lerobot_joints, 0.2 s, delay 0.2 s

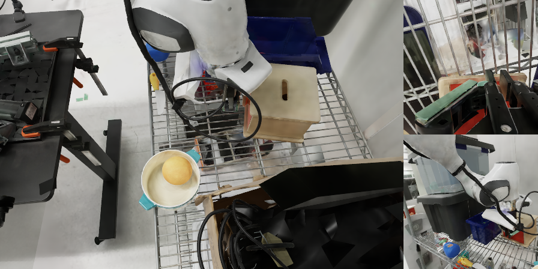R joints 0 56 -8 -82 28 147 -18, 764 -68 59, 23 13 -96, 12 98 16, 13. Camera 658 -428 584, 3 45 -89, 100 -6 0
{"j1.pos": -0.2, "j2.pos": 56.0, "j3.pos": -7.8, "j4.pos": -81.6, "j5.pos": 27.8, "j6.pos": 147.4, "j7.pos": -18.1, "grip.pos": 15}

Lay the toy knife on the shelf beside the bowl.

{"j1.pos": -5.3, "j2.pos": 43.8, "j3.pos": -1.6, "j4.pos": -100.1, "j5.pos": 27.4, "j6.pos": 151.6, "j7.pos": -39.8, "grip.pos": 38}
